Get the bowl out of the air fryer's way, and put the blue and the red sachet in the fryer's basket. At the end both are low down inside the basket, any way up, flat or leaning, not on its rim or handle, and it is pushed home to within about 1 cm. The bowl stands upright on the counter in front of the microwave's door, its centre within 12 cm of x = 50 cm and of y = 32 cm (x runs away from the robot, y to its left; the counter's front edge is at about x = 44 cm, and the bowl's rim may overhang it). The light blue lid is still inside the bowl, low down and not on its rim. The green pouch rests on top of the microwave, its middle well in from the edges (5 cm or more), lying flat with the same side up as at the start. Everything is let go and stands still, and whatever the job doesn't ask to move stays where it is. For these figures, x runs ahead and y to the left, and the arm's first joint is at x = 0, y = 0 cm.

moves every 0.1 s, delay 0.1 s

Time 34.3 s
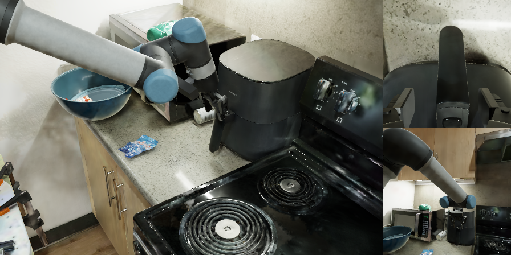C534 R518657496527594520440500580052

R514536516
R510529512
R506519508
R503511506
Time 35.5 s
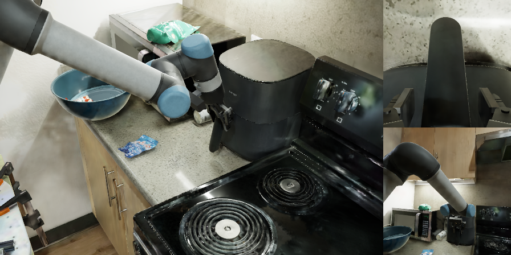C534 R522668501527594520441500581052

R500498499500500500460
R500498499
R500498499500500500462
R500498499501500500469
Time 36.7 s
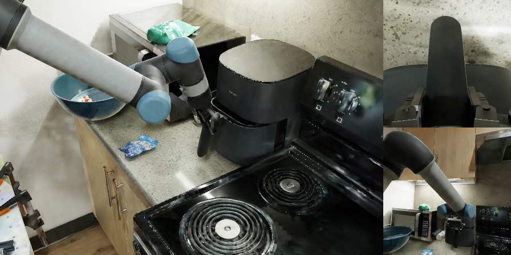C534 R510667491527594520441499581031

R442500457
R444500459
R456500468
R466500475
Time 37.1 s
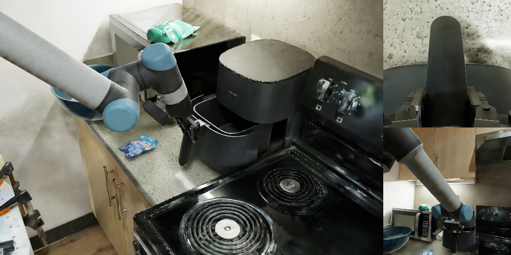C534 R496667481527594521441499581031

R478500484500500500524
R486500490500500500524
R492500494500500500524
R496500497500500500524
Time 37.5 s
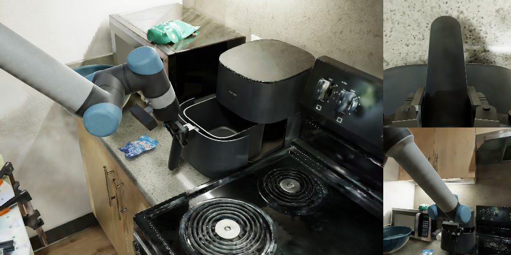C534 R491667478527594520441499581034

R498501498500500500518
R498502499
R498502499
R499502499
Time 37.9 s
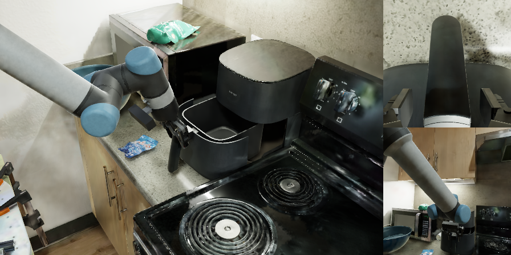C534 R490667477527594521441499581055

hold
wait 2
R495498497
R490496493
R477491484
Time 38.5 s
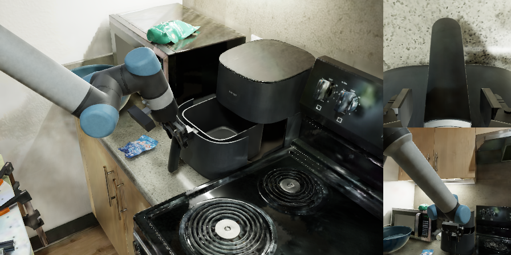C534 R490667477527594521441500581055

R465487476
R456488481500500500530
R451490488500499499530
R445498511500499498530
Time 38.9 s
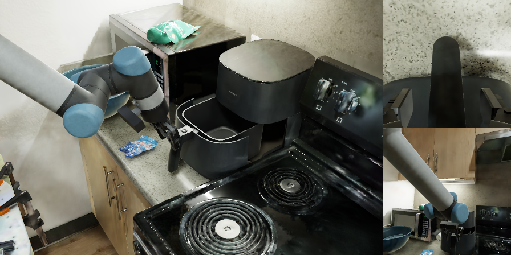C534 R481664472528594521441500581055

R442506532500499497530
R437512551500498496516
R434516564500498495500
R434517568500498495500
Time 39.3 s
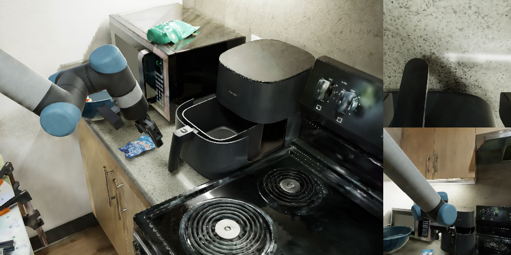C534 R469665478529593521440501580085

R436518568500498495500
R443516560500498496500
R450514552500499496500
R462511540
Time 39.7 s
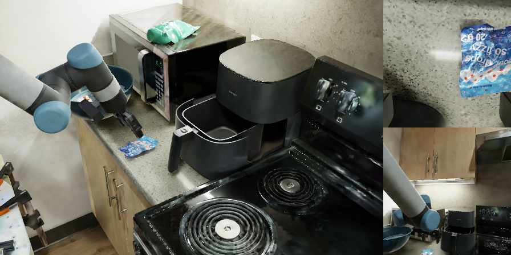C534 R453670495533592521439504579085

R471508530
R481505519
R489504512
R494503507
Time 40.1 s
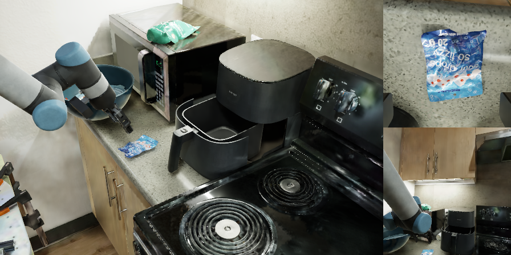C534 R447671502535591521439505579085

R497502504
R498502502
R498501502
R498501501
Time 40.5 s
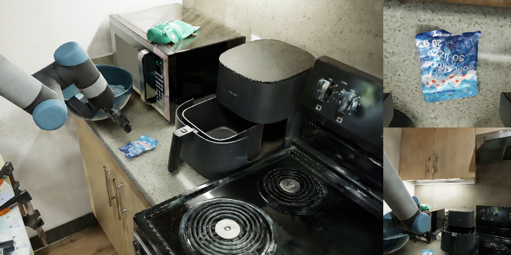C534 R446672503535591521439505579085

hold
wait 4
R503505501
R506510503
R513522508500499500500
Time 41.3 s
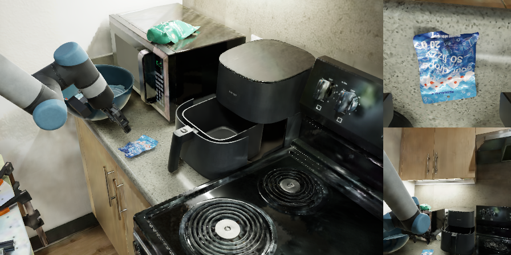C534 R446673503534591521439505579085

R519533512
R523539515500498500500
R524541515
R520538513
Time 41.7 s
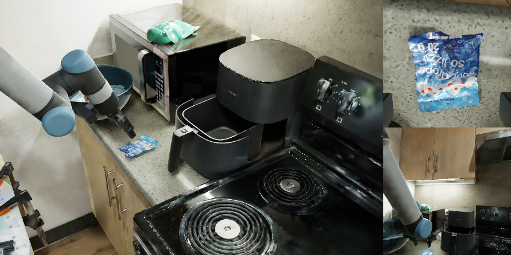C534 R450681505534592521438504579085

R516533510501498499500
R512529508
R509527506
R507525504
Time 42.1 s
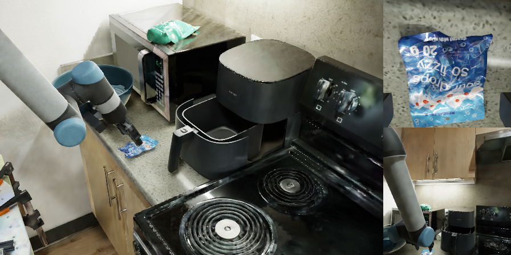C534 R453689508533592522437504578085

R506525503
R505521502
R504519502
R504513502500500499493
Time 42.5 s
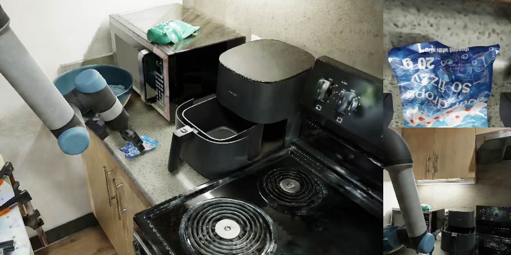C534 R453695508534591522437504578085

R503507501500500499493
R503503501500500500491
R503500501
R502499501500500500495
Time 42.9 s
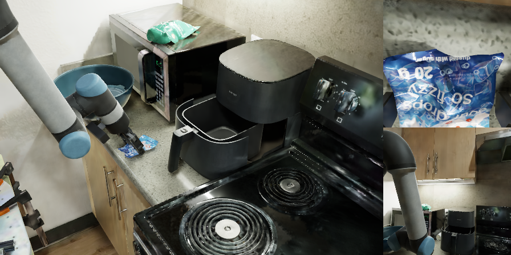C534 R454697508534591522437504578078

R502499501
R502499501500500499494
R502499500500500499495
R501499500500500500460
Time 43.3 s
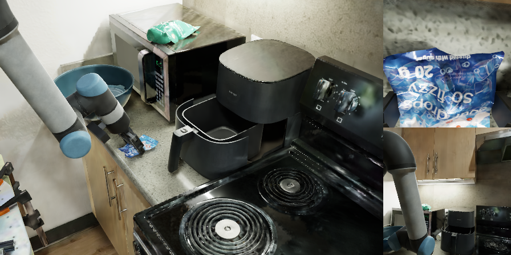C534 R454697508534591522437504578074

R501499500500500500460
R500494500500500500460
R499489499500500500460
R498474498500500500460
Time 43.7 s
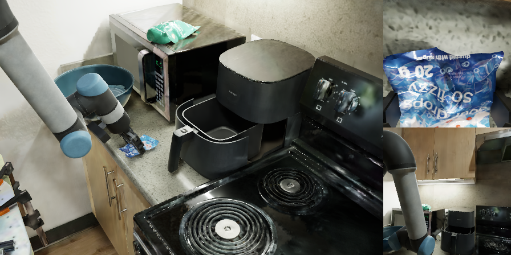C534 R454697509534591522437505578071

R497461497
R496449497
R495440496
R495442496
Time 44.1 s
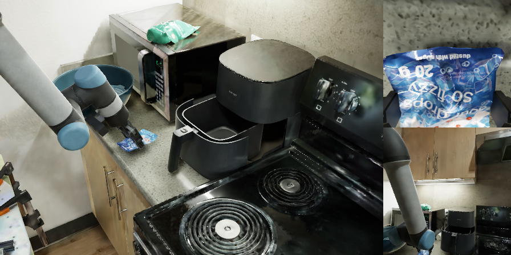C534 R453687508534592522437505578071

R496446496
R497457496
R498467497
R499479498
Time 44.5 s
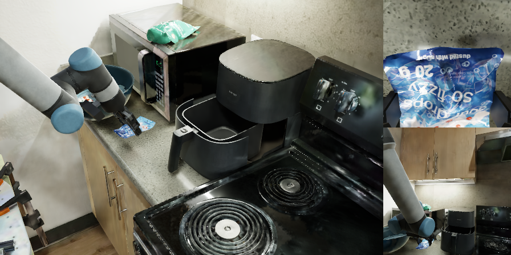C534 R452676507534592522437505578071

R499487498
R500492499
R500495499
R500497499
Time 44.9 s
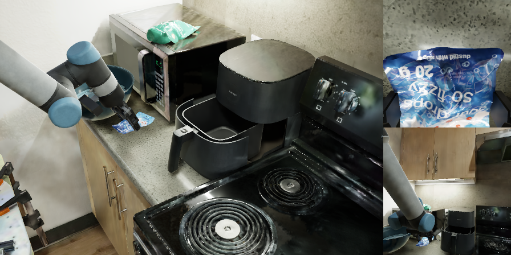C534 R452673507534592522437505578071

R500498499
R501498499
hold
hold
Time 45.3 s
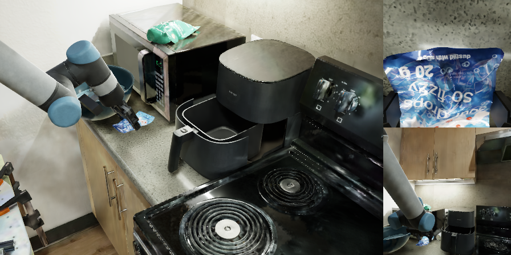C534 R452672507534591522437505578071

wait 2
R499494500
R499488500500500502490
R499469500499499504490
R500452500498499506490
R508437498497499509490
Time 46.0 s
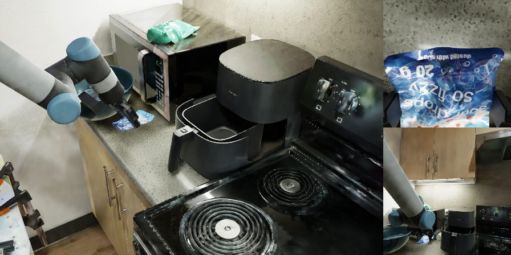C534 R452668507532592522437504577070

R515427495496499511490
R535434489495500512490
R552444483494501513490
R570460477492502513490
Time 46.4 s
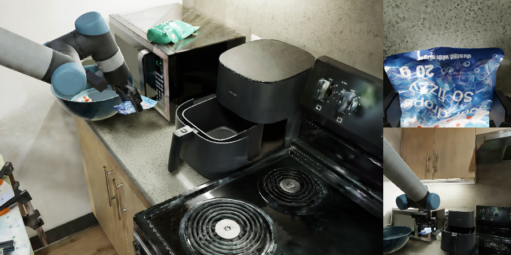C534 R458652505523595519436501577070

R584474472491502513490
R593484469491503512490
R598491468490503512490
R599494468491503512490
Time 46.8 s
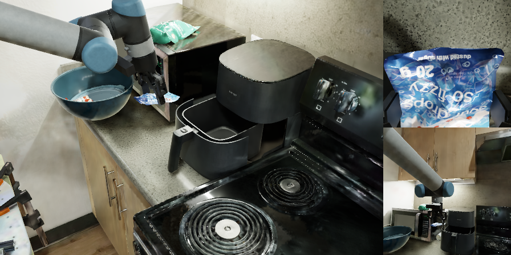C534 R478645499514598511438500578070

R598496468491503512490
R589501471492503511490
R580505475492503510490
R563522483494502507490
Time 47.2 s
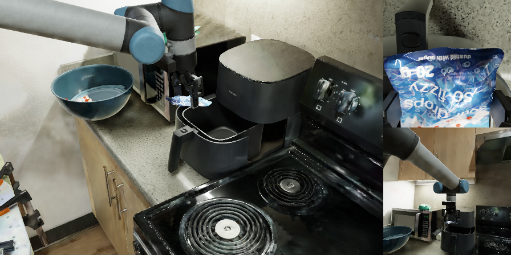C534 R501644492504600504440499580070

R549537491496502505490
R538549500497501503490
R531556507
R529556513
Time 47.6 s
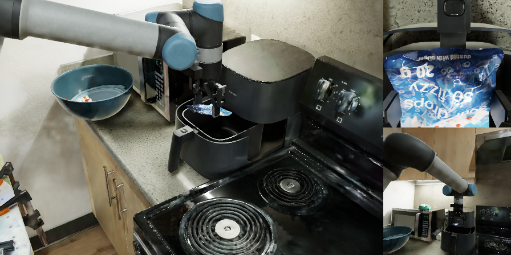C534 R512652490500600501441500581070

R528555517
R524555518502500498490
R521555517503500495490
R516556514506500493490
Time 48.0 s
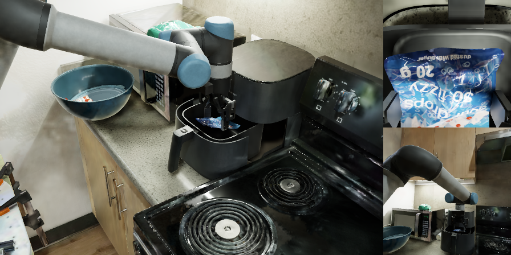C534 R519665493501600501441500581070

R511558511507500491490
R507557509508500490490
R505555507508500490490
R503546505506500491490
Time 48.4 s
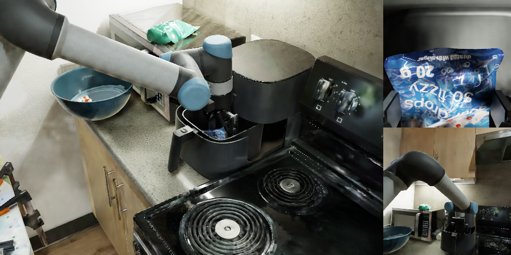C534 R522676495508599506441500581070

R502537503505500493490
R500526502503500496490
R499518501
R499511501501500499515
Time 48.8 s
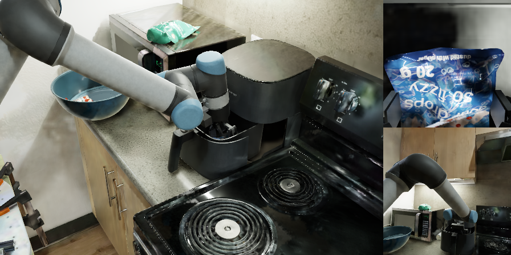C534 R523684496515598511441500581070

R499507500500500500515
R499506500500500500515
R499505500500500500515
R499504500500500500512
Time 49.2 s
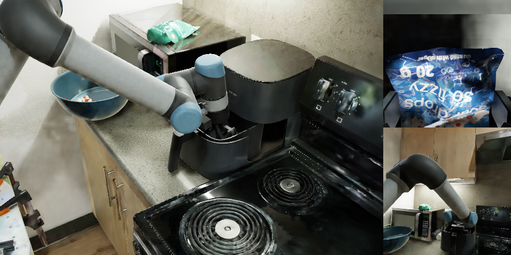C534 R523686496516598511441500581085

R498503500
R499503500
R499502500
hold
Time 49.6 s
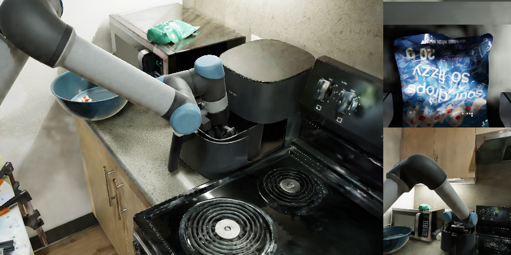C534 R523686496516598511441500581085

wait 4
R498493499499500502500
R497487498498500503500
R493470495495500507500
R490453493492500510500
